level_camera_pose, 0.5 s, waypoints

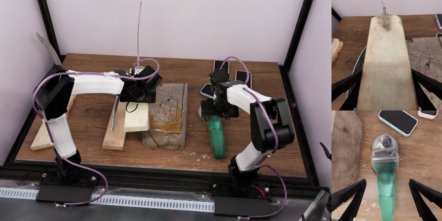R 202 937 931, -1 89 46, 100 0 2, 87. L -107 889 995, -4 68 73, 100 5 1, 84. Camera 1045, 0 70 71, 100 0 0
R550734483499589546600500502087 L473722499496568573600505501084

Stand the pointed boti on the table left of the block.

R550734483500589546600500501088 L446713509512564575599493490044
